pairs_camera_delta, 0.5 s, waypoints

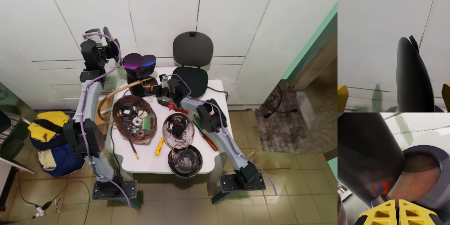R -97 -156 1157, -80 -35 50, 59 -27 76, 0. L -301 -324 860, -5 -80 59, 99 -13 -10, 92. Camera 957, -2 -53 -85

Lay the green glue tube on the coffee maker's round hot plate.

R: position x=+30 y=+4 z=-53 rotation rx=-3.1 ry=+3.8 rz=-4.2 | L: position x=+25 y=+101 z=-62 rotation rx=-1.4 ry=-1.6 rz=+0.9 grip=-16
